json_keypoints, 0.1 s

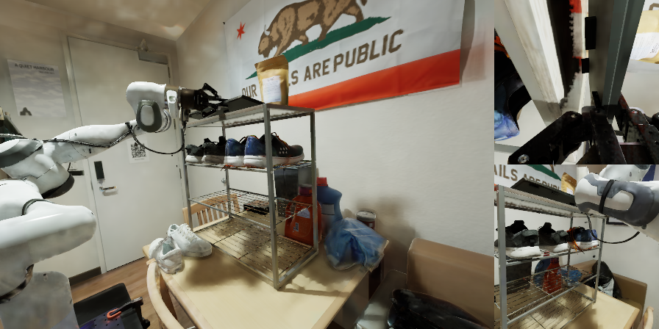R 580 -8 676, 83 -53 -14, 13 -6 99, 18. Camera 86 -651 527, 67 73 -12, 73 -68 -7
{"arm": {"points": [479.9, 55.9, 692.7, 577.4, -7.1, 657.0, 582.3, -9.4, 694.2]}}

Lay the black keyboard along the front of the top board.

{"arm": {"points": [480.5, 56.4, 687.8, 579.6, -6.9, 661.8, 582.0, -8.1, 681.6]}}
